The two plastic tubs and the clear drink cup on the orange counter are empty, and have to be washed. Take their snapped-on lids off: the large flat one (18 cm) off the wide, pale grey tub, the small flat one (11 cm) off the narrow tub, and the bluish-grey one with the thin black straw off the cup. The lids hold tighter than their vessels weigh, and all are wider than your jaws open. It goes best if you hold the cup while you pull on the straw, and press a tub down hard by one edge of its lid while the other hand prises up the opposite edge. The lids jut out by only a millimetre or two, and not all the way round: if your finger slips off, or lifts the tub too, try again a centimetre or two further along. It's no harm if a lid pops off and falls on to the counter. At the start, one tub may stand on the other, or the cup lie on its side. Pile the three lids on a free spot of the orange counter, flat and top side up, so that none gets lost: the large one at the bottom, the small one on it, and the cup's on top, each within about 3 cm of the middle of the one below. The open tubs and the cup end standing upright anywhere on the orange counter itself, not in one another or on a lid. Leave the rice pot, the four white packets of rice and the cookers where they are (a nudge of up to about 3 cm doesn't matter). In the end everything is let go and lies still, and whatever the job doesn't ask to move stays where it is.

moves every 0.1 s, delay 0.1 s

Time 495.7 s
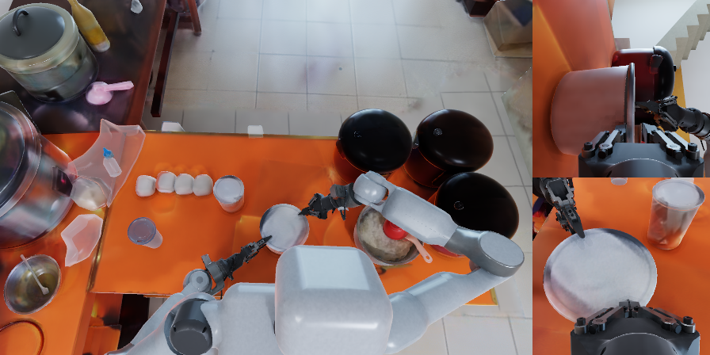C566 R527793340437577496490497599000e643714284 L504790320581510557508401506025e393753211

R506514492498500497500 L500500501500500500492
R506513492498500497500 L500502502500500500492
R506513493497500497500 L500502502500500500484
R506513493497501498500 L500502502501500500488
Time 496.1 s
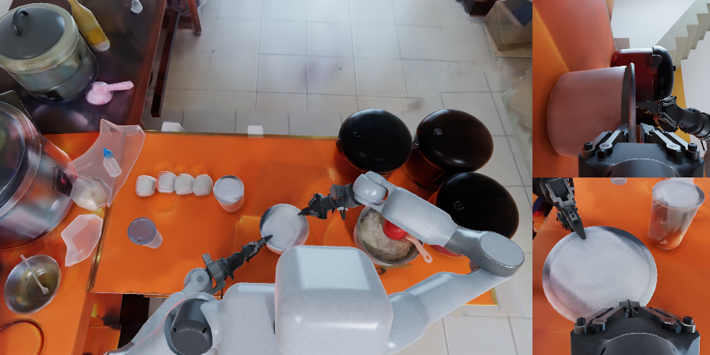C566 R527793340437578496490497599000e643714284 L504790320581510557508401506015e393753212

R506513492497501498500 L500501501501500500485
R506513492497501498500 L500499501500500499490
R506514492497500497500 L500499501500500499490
R506514492497500497500 L500499501500499500490
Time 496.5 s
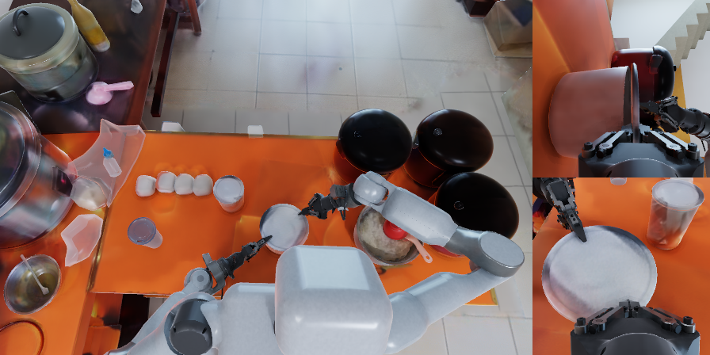C566 R527793340437578496491497600000e643714284 L505791321582510557508401506010e393754212

R506514492497500497500
R506514492497500497500
R505514492497500497500
R505514492497500497500
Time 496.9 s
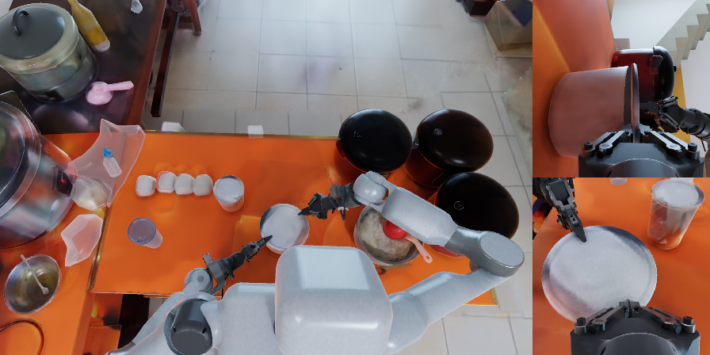C566 R527793340437578496490497600000e643714284 L505791321581510557508401506010e394754212

R506514492498500498500
R506514492498500498500
R506514492497501497500
R506514492497501497500
R505514492497500497500
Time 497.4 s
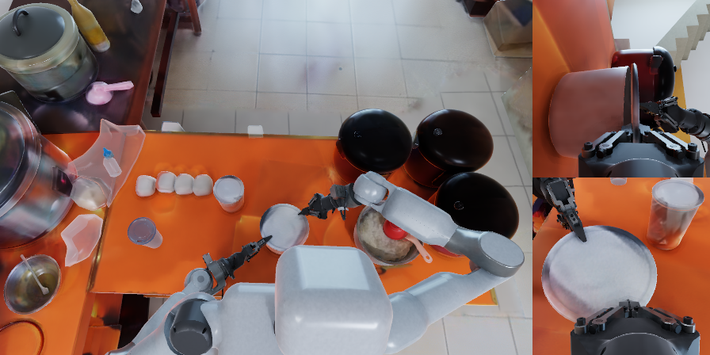C566 R527793340437577496491497600000e643714284 L505791321581510558508401506010e394754212

R506505494497500497500
R506495495497500497500 L499499501
R506478499498500498500 L499496501
R503461506 L500494500
